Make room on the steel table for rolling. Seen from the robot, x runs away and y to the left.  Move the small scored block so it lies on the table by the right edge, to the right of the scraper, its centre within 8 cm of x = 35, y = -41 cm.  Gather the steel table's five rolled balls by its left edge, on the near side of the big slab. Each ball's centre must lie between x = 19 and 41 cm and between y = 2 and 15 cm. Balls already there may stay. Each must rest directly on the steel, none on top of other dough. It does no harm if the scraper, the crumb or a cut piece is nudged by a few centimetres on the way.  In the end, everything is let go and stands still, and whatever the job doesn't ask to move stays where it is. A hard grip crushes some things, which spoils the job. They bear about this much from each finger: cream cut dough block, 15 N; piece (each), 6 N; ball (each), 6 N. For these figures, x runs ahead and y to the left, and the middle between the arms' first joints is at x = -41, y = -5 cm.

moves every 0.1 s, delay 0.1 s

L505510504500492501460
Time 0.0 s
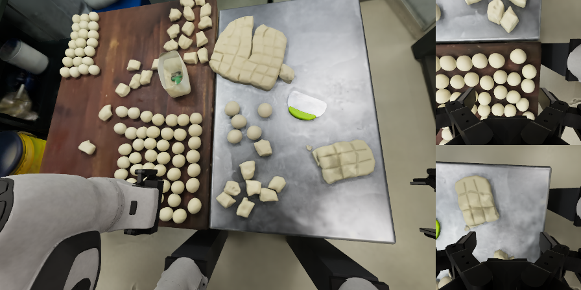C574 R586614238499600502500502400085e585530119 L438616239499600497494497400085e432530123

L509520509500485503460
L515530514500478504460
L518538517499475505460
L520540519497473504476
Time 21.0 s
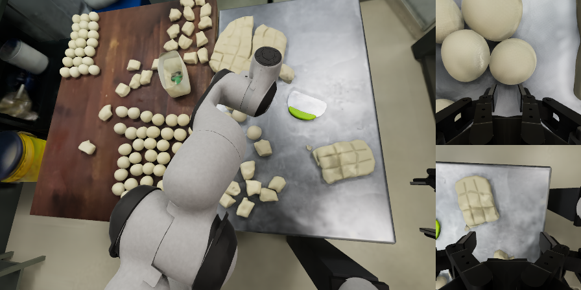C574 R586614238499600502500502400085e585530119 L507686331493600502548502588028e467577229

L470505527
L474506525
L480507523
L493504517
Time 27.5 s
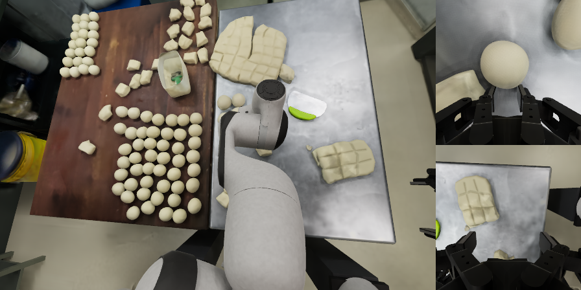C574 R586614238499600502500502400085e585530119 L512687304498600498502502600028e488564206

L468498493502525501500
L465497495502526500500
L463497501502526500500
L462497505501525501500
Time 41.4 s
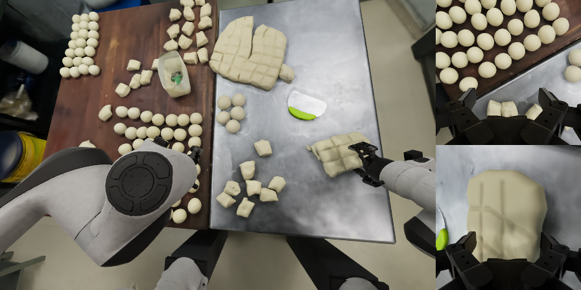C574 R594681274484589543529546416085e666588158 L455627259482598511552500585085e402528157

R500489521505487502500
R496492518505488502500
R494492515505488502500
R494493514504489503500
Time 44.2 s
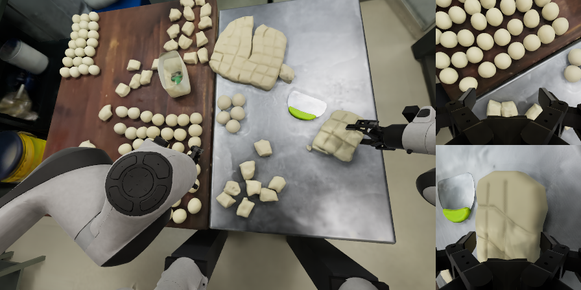C574 R595678297453584529571555456085e665597173 L455627259482598511552500585085e402528157

R489501513501491502500
R495508505500495501500
R502511498
R506511493e501497497
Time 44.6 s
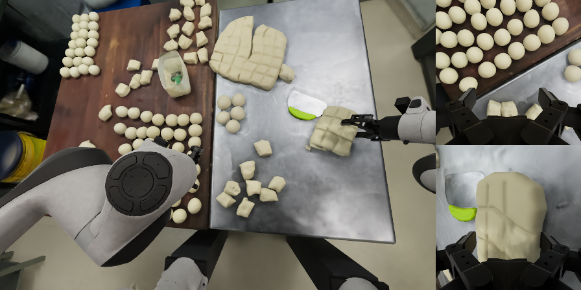C574 R592680301450583526573556462085e664600178 L455627259482598511552500585085e402528157

R513506490e502494491
R519502487
R526490484
R533481480
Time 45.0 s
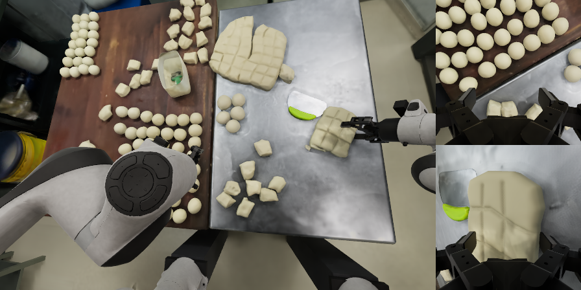C574 R594683300448581525572558463085e664601177 L455627259482598511552500585085e402528157

R534466477
R533455473499499497500
R520460472497506496500
R508470473496514494500
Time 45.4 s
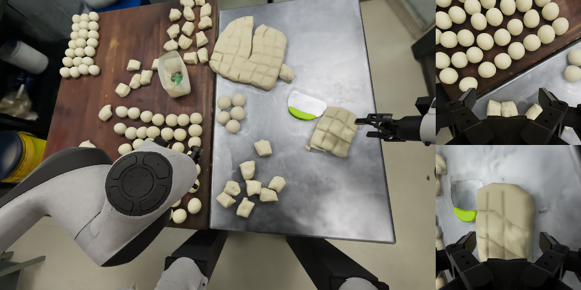C574 R602673300446579529570561463085e666599171 L455627259482598511552500585085e402528157

R497485473494520493500
R492494474494524492500
R492499474494525491500
R494503473494526490500
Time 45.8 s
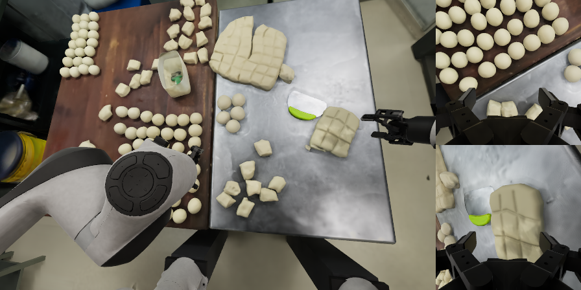C574 R599665298450578538560562450085e666592167 L455627259482598511552500585085e402528157

R496505474494526490500
R496507475493526490500
R496508477493526490500
R496508479494526490500
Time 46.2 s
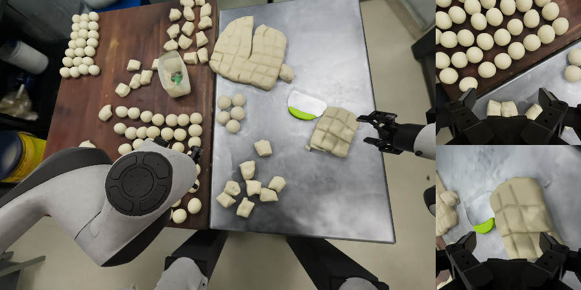C574 R594663295461580546545560434085e663580169 L455627259482598511552500585085e402528157

R496509480494527491500
R497509479495527492500
R498511479495527492500
R499512479495527492500
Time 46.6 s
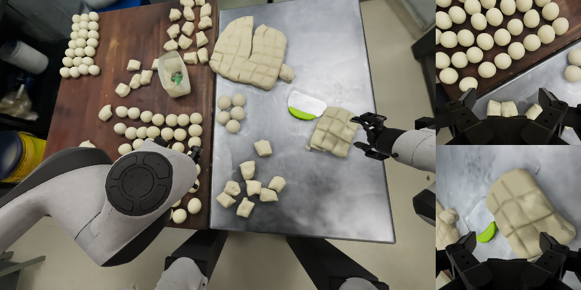C574 R587664293477583551524556420085e656568176 L455627259482598511552500585085e402528157

R500512480495527492500
R500511482496527492500
R501512483497527492500
R502513483498527492500
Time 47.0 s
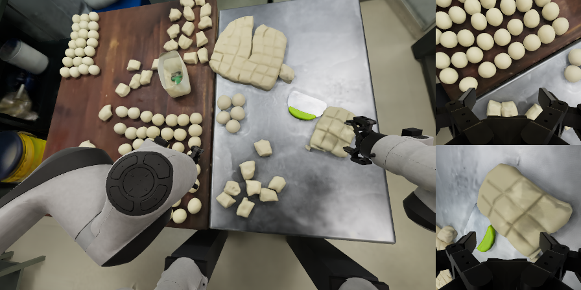C574 R582666291490586550503551414085e653565180 L455627259482598511552500585085e403528157

R503515484498528492500
R504514485499526492500
R508511488500520492500
R511509490501517492500
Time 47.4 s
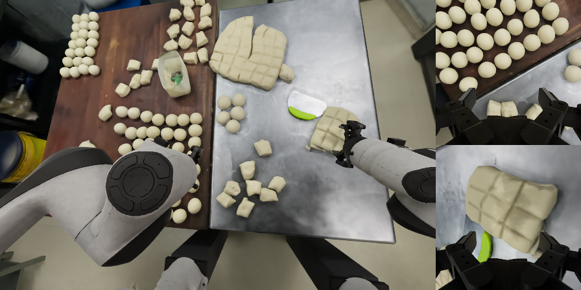C574 R578670289501588547484547413085e651564185 L455627259482598511552500585085e403528157

R515508491501516493500
R517508491501516493500
R516508492501515493500
R515508492501519493500
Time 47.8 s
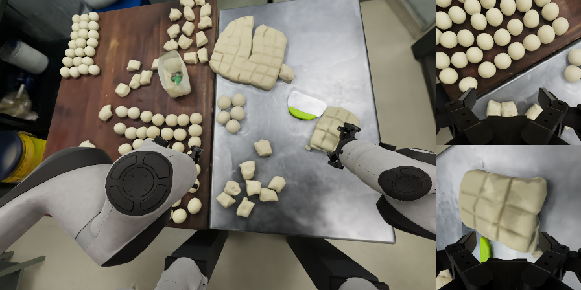C574 R576672288508589545472545415085e648564189 L455627259482598511552500585085e403528157

R515509493500523493500
R515507494500519494500
R515504496500512494500
R518502496500507494500
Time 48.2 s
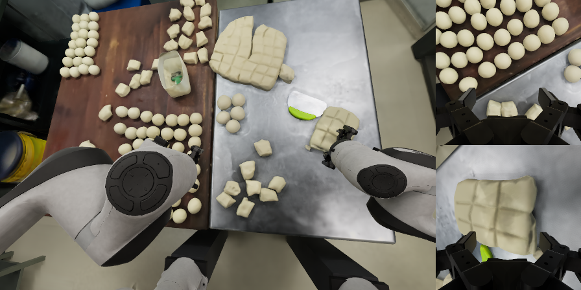C574 R575674287516589543460545421085e646564193 L455627259482598511552500585085e403528157

R521502495500506494500
R521502495500505495500
R520502494500505495500
R518501494500504495500
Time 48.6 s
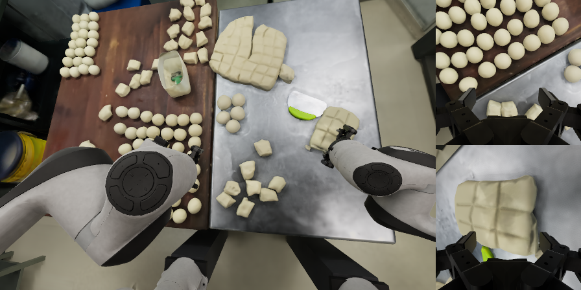C574 R576674287518589542458546422085e645564194 L455627259482598511552500585085e403528157

R514499495500503496500
R509498496501501497500
R504498496
R501499496
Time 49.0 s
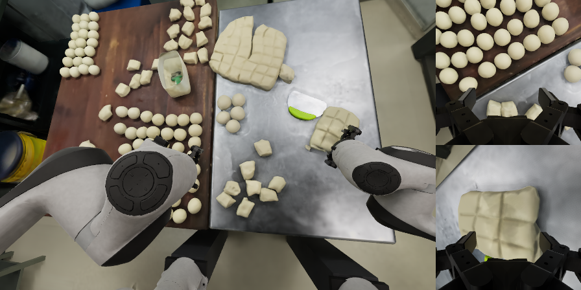C574 R580674287523588542457548423085e644562194 L455627259482598511552500585085e403528157

R498500496
R497500498
R497500500
R497500502
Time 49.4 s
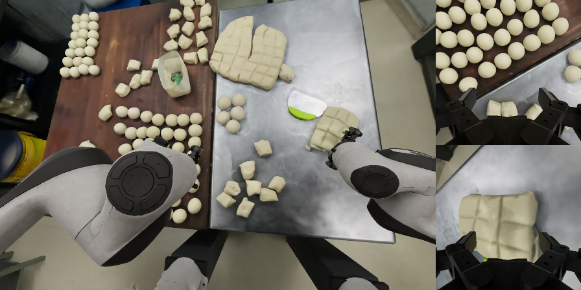C574 R580675285524588541458548423085e643560193 L455627259482598511552500585085e403528157

R497499502
R498499502
R498499502
R498500502
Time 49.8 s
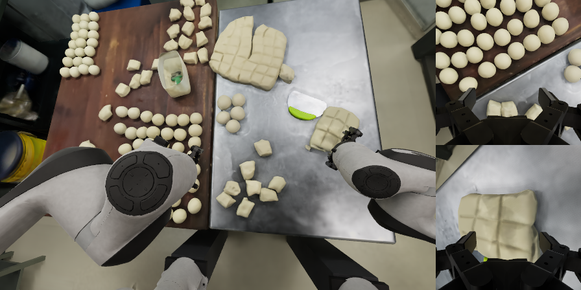C574 R580674285523588542457548423085e643560193 L455627259482598511552500585085e403528157

R498500502
R499501501
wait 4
R498509499500498500500
R496517496500497500500
R497524497499497500500
R497528498e512528511
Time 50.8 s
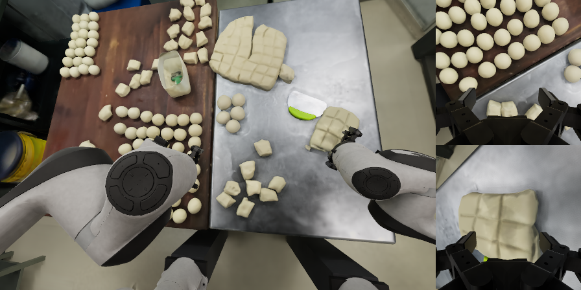C574 R580675285523587543459549423085e644561193 L455627259482598511552500585085e403528157

R496526501e513531511
R495523502
R495520503
R497517504
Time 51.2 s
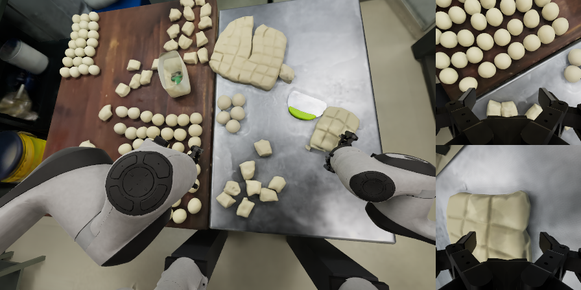C574 R580681284521588542460547422085e647566194 L455627259482598511552500585085e403528157

R498515505e508525509
R499514505e508526508
R498514505
R497516504
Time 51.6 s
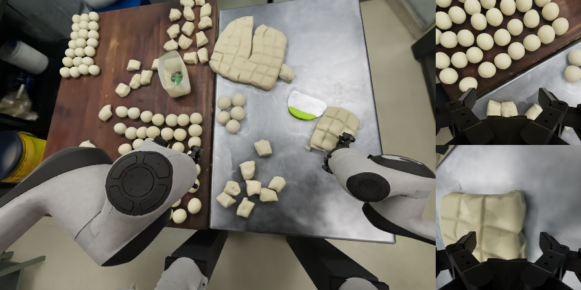C574 R580684283521588542460547422085e649571195 L455627259482598511552500585085e403528157

R500513507
R504511511e507525505
R506507514e507525504
R506506515
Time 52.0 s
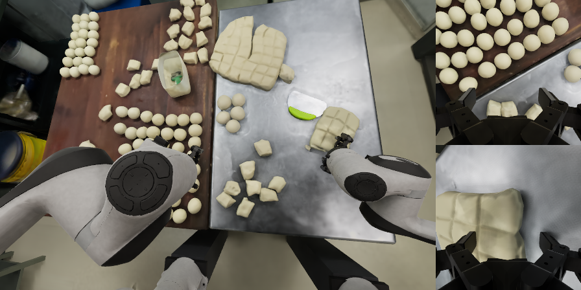C574 R579686284521588542459547422085e651575195 L455627259482598511552500585085e403528157

R505505514
R506505514
R507504514e507522501
R507504513e507522501
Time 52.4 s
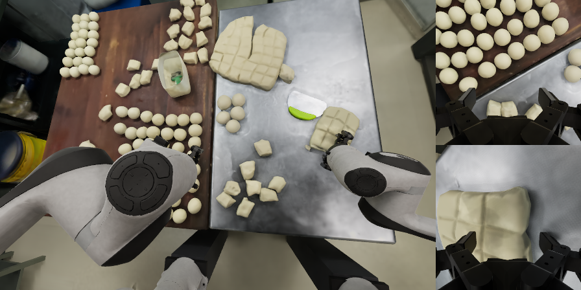C574 R580686287521588543459547422085e652579196 L455627259482598511552500585085e403528157

R506505510
R503505507
R503505505
R503504505
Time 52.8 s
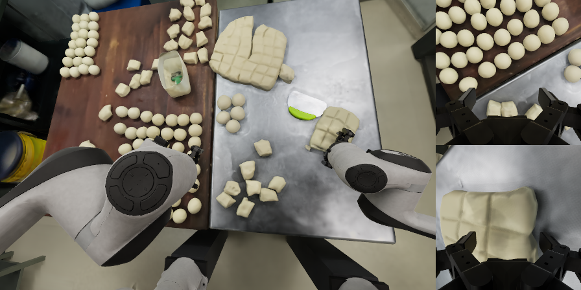C574 R581686288521588542459547422085e653581195 L455627259482598511552500585085e403528157

R503504505
R503504504
R502504504
R502504503
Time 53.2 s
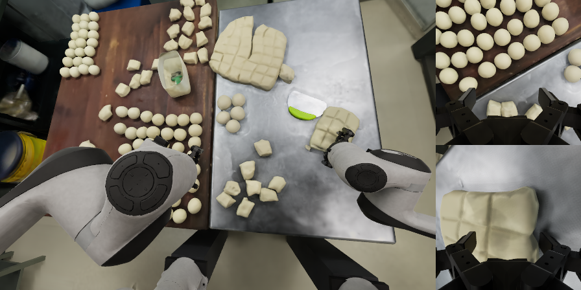C574 R581686288522588542459547422085e653582195 L455627259482598511552500585085e403528157

R501503503
R501502502
R501502501
hold
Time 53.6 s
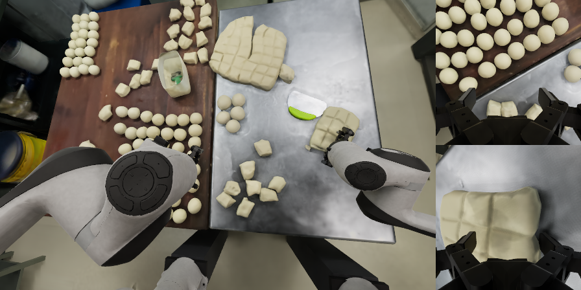C574 R581687289522588542459547422085e654584196 L455627259482598511552500585085e403528157

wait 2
R502501504
R505501509
R505501509
R505500509
R505496509e502504499
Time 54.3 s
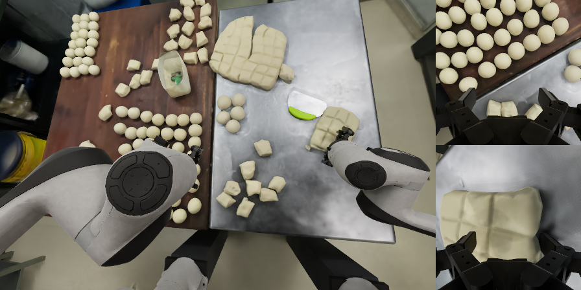C574 R582687289522588542460547421085e654584196 L455627259482598511552500585085e403528157

R505491510e502502498
R506486511
R507482512
R508479514
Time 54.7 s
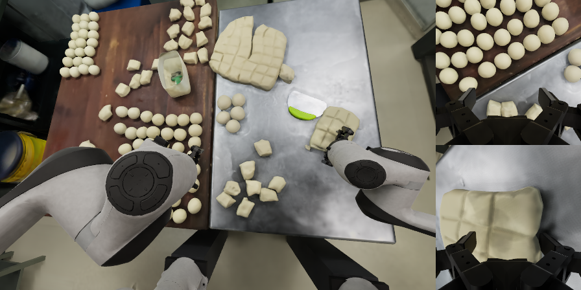C574 R582687290522588542461547421085e654585196 L455627259482598511552500585085e403528157

R509479514
R510479514
R509478514
R512479515501499501500
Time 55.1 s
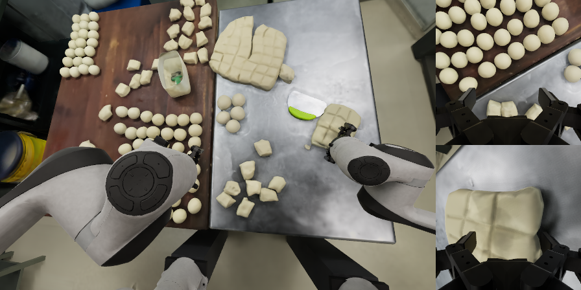C574 R583684293522588542461548421085e655585195 L455627259482598511552500585085e403528157

R516480516501496501500
R521480520502492501500
R523480522503489501500
R520481520503491501500
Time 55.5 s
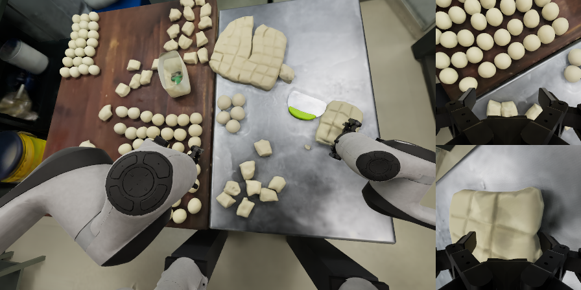C574 R587682296521588544466548419085e656585193 L455627259482598511552500585085e403528157

R517483520503492501500
R513485519504493501500
R509486519504493502500
R508487518504494502500
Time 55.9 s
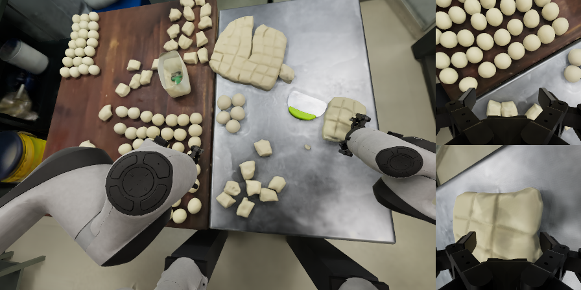C574 R593681299518587545472549417085e658585190 L455627259482598511552500585085e403528157

R506487517504495502500
R506487517504495501500
R506487517504495501500
R506486517505495501500
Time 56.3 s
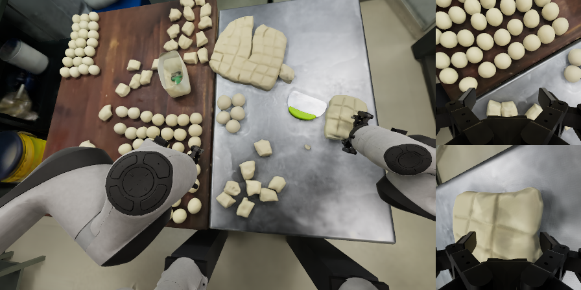C574 R595681301516587546476549416085e658586189 L455627259482598511552500585085e403528157

R506486517505495502500
R504485515505497502500
R503485513504498502500
R501485512504498502500
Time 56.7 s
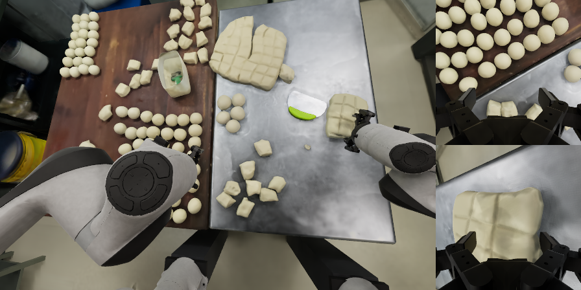C574 R596681303514587547479549416085e658586188 L455627259482598511552500585085e403528157

R499485511504498502500
R499485511504499502500
R499485511504499502500
R500486509504499501500
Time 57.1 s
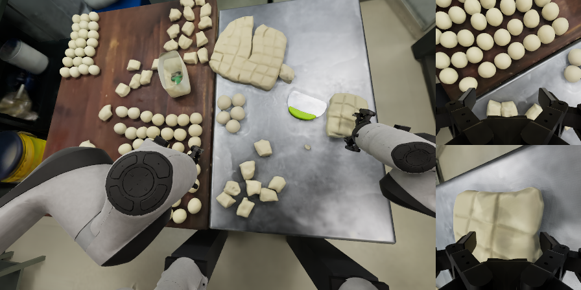C574 R596681304513587548479550416085e659587188 L455627259482598511552500585085e403528157

R501489507
R501491504
R501492503
R501492503
